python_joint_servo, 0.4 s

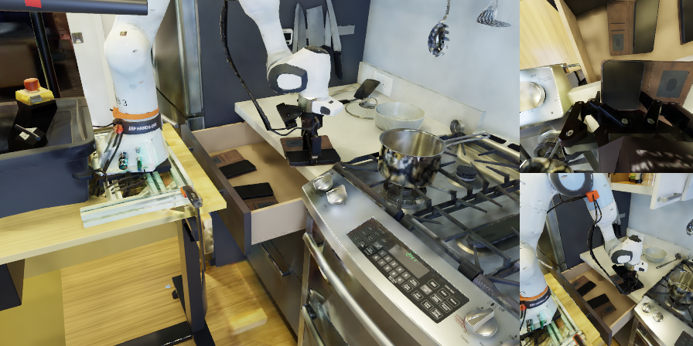R joints -12 26 -5 -134 8 162 -9, 477 -169 6, 0 -2 -100, 28 96 -2, 88. Camera -135 -1142 638, 35 78 -52, 91 -41 0
arm.servo_j([-0.218, 0.458, -0.091, -2.347, 0.142, 2.820, -0.162])
arm.gripper.move(0.088)

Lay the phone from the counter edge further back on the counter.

arm.servo_j([-0.214, 0.454, -0.094, -2.351, 0.139, 2.819, -0.159])
arm.gripper.move(0.061)
